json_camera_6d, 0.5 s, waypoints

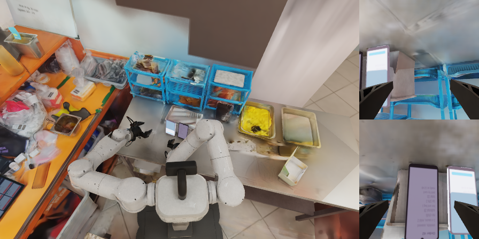R 9 146 1335, 18 -36 92, -97 -19 12, 89. L -233 52 1389, 56 -25 79, -75 -56 35, 89. Camera 1314, 1 -55 -84
{"right": {"position": [0.009, 0.146, 1.335], "rotation": [-0.134, 0.914, 0.383, -0.974, -0.193, 0.118], "gripper": 0.089}, "left": {"position": [-0.233, 0.052, 1.389], "rotation": [-0.360, 0.790, 0.496, -0.749, -0.562, 0.350], "gripper": 0.089}}

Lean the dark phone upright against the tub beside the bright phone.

{"done": true}
